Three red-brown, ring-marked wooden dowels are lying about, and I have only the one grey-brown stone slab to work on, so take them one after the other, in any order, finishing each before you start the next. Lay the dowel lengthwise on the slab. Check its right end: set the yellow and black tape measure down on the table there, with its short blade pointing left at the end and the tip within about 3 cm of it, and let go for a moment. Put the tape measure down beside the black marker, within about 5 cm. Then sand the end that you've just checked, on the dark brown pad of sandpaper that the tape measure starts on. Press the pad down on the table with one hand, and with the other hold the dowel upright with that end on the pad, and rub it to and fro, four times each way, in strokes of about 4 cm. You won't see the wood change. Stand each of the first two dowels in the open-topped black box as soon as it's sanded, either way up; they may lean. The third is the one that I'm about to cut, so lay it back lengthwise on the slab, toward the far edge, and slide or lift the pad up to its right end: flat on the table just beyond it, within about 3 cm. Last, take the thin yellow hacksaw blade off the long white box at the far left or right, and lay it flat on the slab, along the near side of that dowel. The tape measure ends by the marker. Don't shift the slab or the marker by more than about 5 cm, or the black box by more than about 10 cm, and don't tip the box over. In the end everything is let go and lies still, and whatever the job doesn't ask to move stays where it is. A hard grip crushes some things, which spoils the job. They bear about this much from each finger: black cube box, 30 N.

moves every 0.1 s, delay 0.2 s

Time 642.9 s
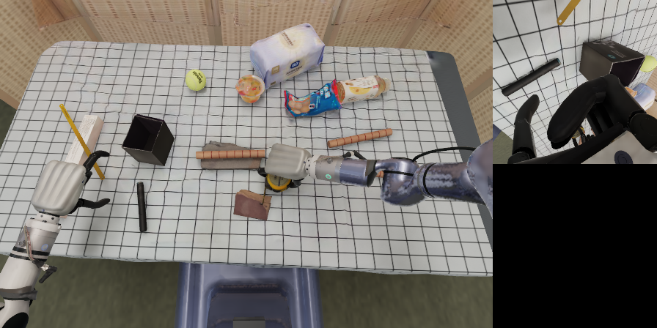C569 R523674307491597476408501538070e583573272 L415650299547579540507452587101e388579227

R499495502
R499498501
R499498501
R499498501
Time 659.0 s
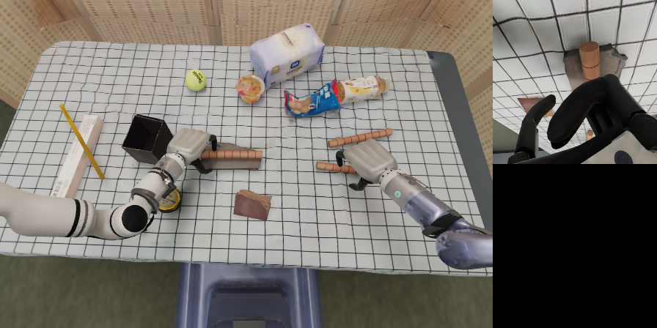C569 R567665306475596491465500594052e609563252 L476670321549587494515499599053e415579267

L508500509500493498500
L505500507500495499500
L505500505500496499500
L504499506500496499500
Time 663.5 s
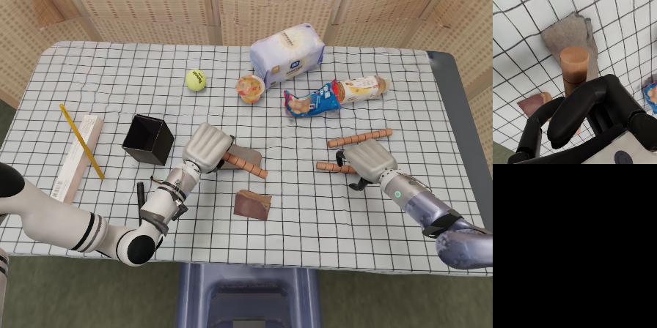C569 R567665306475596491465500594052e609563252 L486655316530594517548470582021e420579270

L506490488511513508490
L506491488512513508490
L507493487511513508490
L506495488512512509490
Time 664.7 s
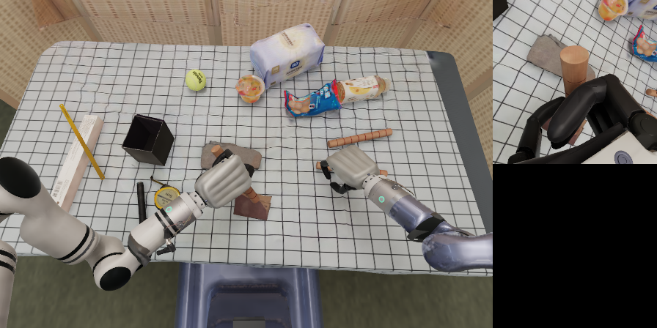C569 R554667302468594485460501591010e608566254 L492649303511585552589468534021e423579272

R470502491497497506500 L504500492508506505490
R463503488497496507500 L505501490508507506490
R476502492498497504500 L504501494505504504490
R476502492498497504500 L504501494504505503490
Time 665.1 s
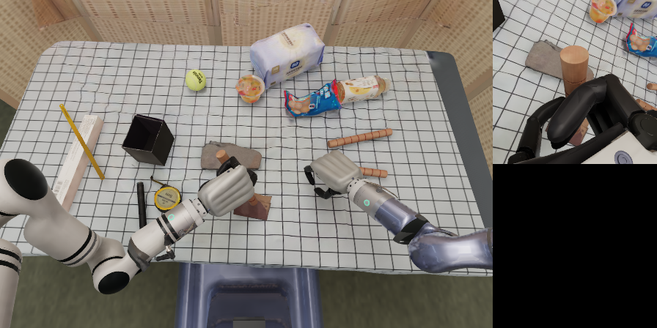C569 R543668298463591480455501590010e606570256 L494649301509580559593472524021e424580272

R470503491497497505500 L504501493507506505490
R464504488497496506500 L504501491508507506490
R478502493498497504500 L504501493504505503490
R477503493498497504500 L504500494505504504490
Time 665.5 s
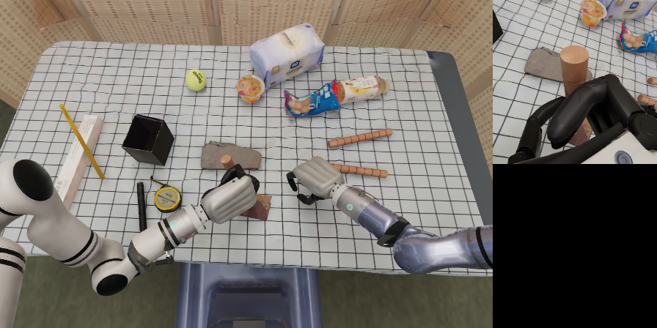C569 R532669294458587475451501587010e603574258 L495649298508575565596477515021e426580272

R471504492498497506500 L504501493508506506490
R463504487497496507500 L505502490507507506490
R477503493498497504500 L503501493505505504490
R484513495499498503500 L505501492506506504490
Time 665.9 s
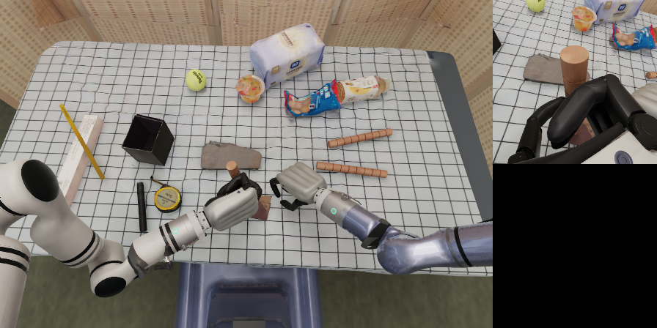C569 R519671290452582469447501585010e599580259 L496649296508568573599484504021e427581272

R487523497500499502500 L505501490508507506490
R486523493499498502500 L505502490507506506490
R492519495 L504502491507507506490
R498517498 L504502492507507505490
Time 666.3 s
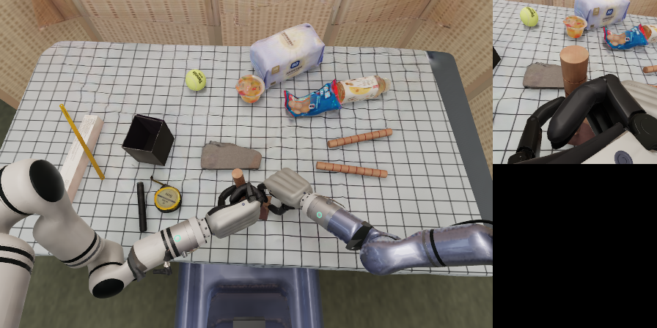C569 R513678289450580467445500584010e595587259 L498649293509561579600492495021e429581273

R499514498 L503502494506505504490
R499508498 L503506495503503503490
R499504498 L502509496
R500503499 L502509497501501501490
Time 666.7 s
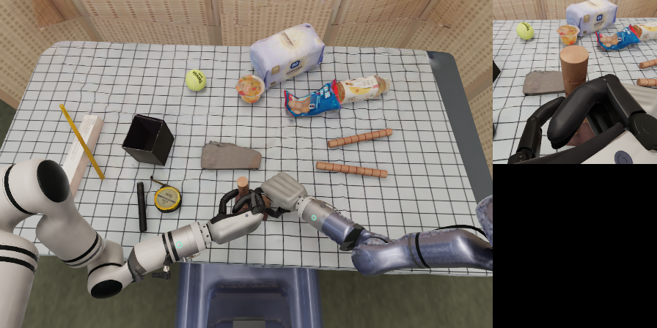C569 R513683288450580467445500583010e593592258 L499650291511555583599499488021e430582273

R500503499 L501508497
R499502498 L501505498
R499503498 L500504499
R500505499 L500505499
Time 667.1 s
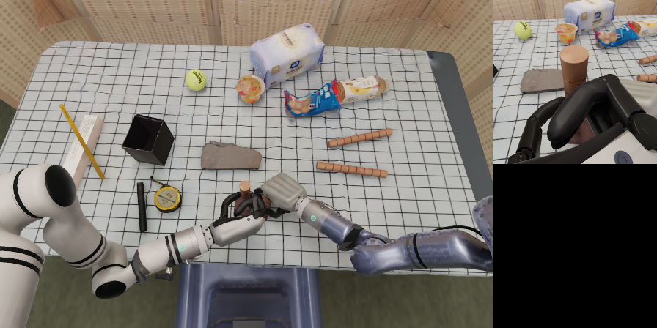C569 R513684288450580467445499583010e593593257 L500653290511555583599500487021e431584272

R500504499 L500506499
R499502499 L500506499
R499500499 L500504499
L500502498
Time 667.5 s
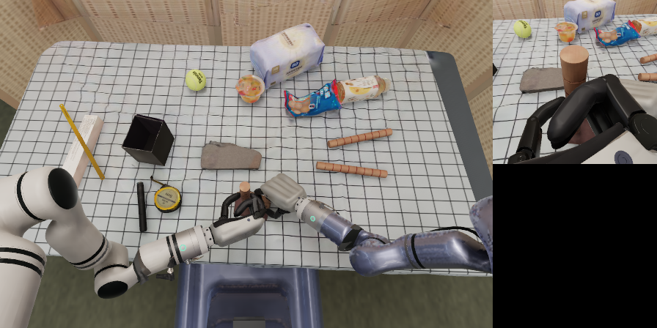C569 R513685288450580467445500583010e592593257 L499654290511554583599500487021e431585272

L500501498
L500501498
hold
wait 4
R500501500 L500501500
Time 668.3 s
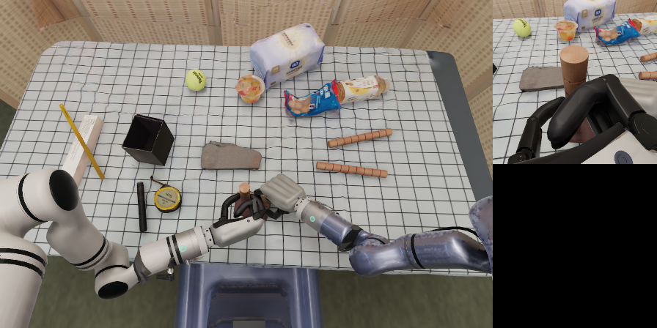C569 R513685288450580467445500583010e592593257 L499655290511555583599500487021e431586271

R500502500 L500502500
R500502500
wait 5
R501502499 L500502500
R501503499 L500503500
R500502499 L500502500
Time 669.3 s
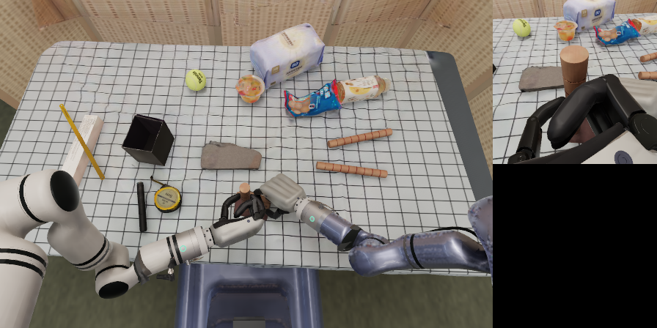C569 R513685288449580467445499583010e592594257 L499655290511554583599500487021e431586271

R501502499 L500502499
R501502499 L500502499
R501502499 L500502499
R501502499 L500502499
R501502499 L500502499
R501502499 L500502499
R501502499 L500502499
R501502499 L500502499
R501502499 L500502499
R501502499 L500502499
R501502499 L500502499
R501502499 L500502499
R501502499 L496500503
R501502499 L491499506
R501502499 L488499509
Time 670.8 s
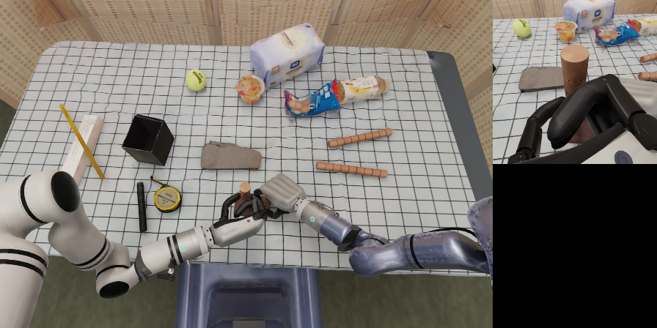C569 R512685288449580467445499583010e592594257 L499655290511555583599499487021e431586271

R501502499 L487499511
R501502499 L495500505
R501502499 L504500497
R501502499 L513500490
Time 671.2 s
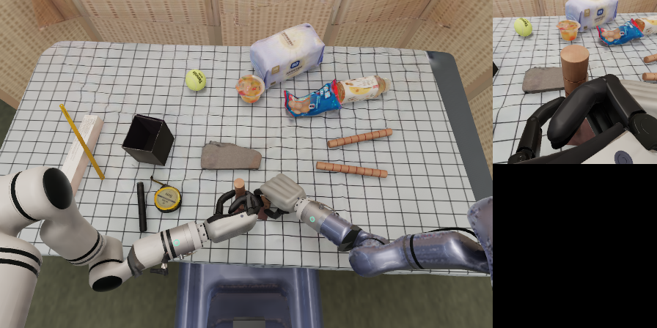C569 R512685288449580467445499583010e592594257 L496655292511555583599500487021e430585272

R501502499 L520500485
R501502499 L519500484
R501502499 L515500487
R501502499 L503500497
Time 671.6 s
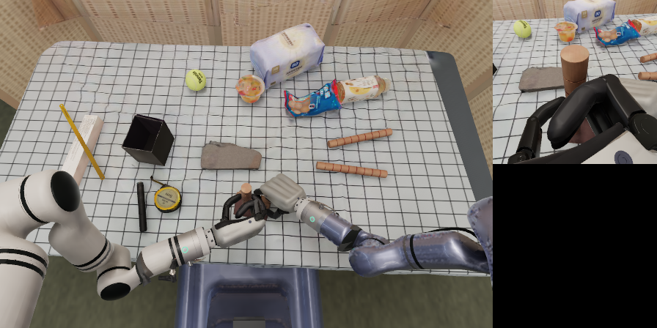C569 R512685288449580467445499583010e592594257 L501655289510554584599500487021e431586271

R501502499 L494500504
R501502499 L486500512
R501502499 L480499517
R501502499 L480499517
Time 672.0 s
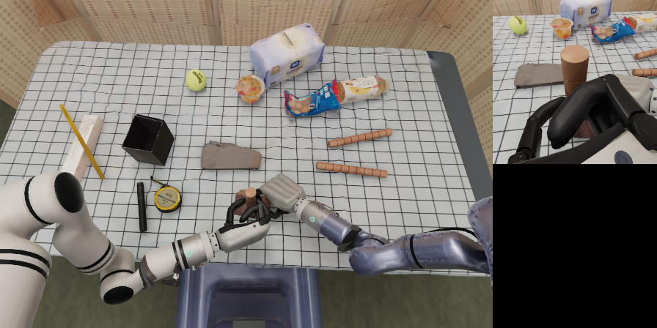C569 R512685288449580467445499583010e592594257 L502655288512556582599499486021e432587271

R501502499 L483500515
R501502499 L495500505
R501502499 L504500497
R501502499 L514500490
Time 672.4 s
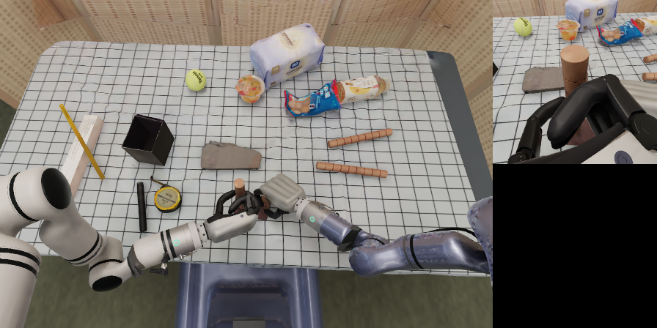C569 R512685288449580467445499583010e592594257 L496655292512555583599499487021e429585272

R501502499 L520500485
R501502499 L519500484
R501502499 L515500487
R501502499 L503500497
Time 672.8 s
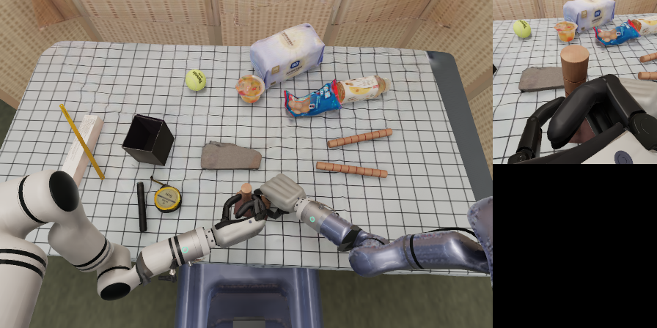C569 R512685288449580467445499583010e592594257 L502655288510554583599500487021e431586271

R501502499 L494500505
R501502499 L485500512
R501502499 L480499517
R501502499 L480500517
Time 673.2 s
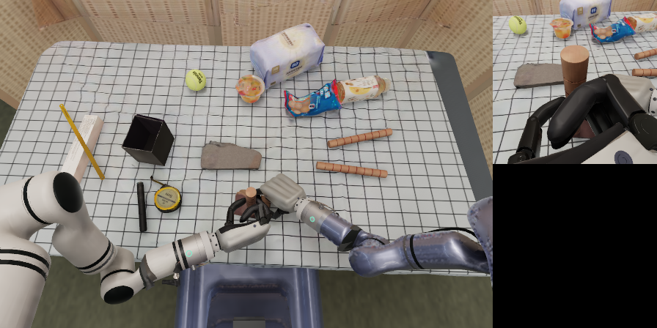C569 R512685288449580467445499583010e592594257 L501655288512556582599499486021e431586271

R501502499 L483500514
R501502499 L495500505
R501502499 L505500497
R501502499 L514500490
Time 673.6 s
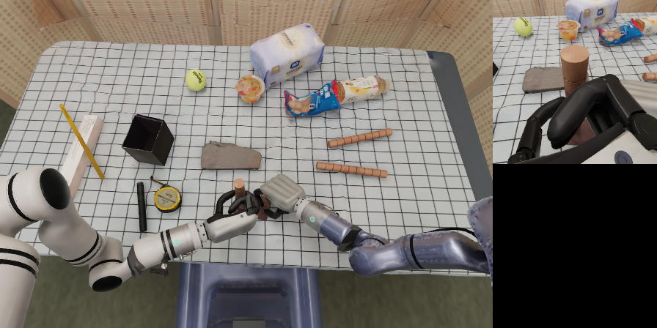C569 R512685288449580467445499583010e592594257 L496655292512555583599499487021e429585271

R501502499 L520500485
R501502499 L518500484
R501502499 L515500487
R501502499 L504500497
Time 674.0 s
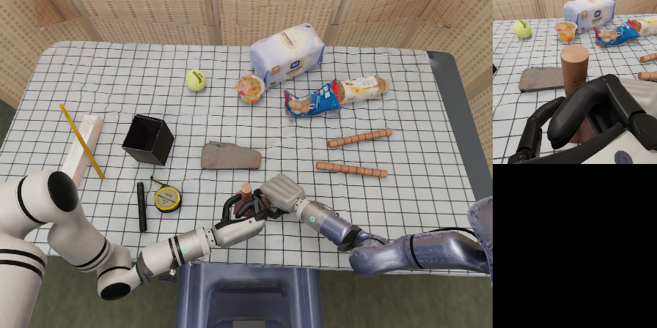C569 R512685288449580467445499583010e592594257 L501655289510554584599500487021e431586271

R501502499 L494500504
R501502499 L485500512
R501502499 L480500517
R501502499 L480500517
